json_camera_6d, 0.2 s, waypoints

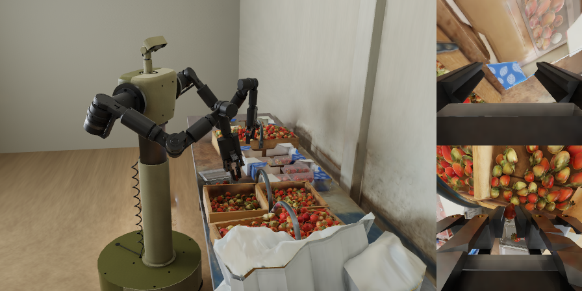R 83 140 1777, 21 90 39, -92 32 -24, 16. L 183 -22 2218, -4 94 35, -34 32 -89, 78. Camera 857, 0 -94 -34
{"right": {"position": [0.083, 0.140, 1.777], "rotation": [0.342, 0.306, -0.888, -0.916, 0.321, -0.242], "gripper": 0.016}, "left": {"position": [0.183, -0.022, 2.218], "rotation": [0.941, 0.150, -0.304, -0.337, 0.318, -0.886], "gripper": 0.078}}

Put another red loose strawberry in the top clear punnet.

{"right": {"position": [0.064, 0.123, 1.828], "rotation": [0.350, 0.302, -0.887, -0.917, 0.303, -0.259], "gripper": 0.015}, "left": {"position": [0.182, -0.022, 2.220], "rotation": [0.941, 0.151, -0.303, -0.336, 0.318, -0.886], "gripper": 0.078}}
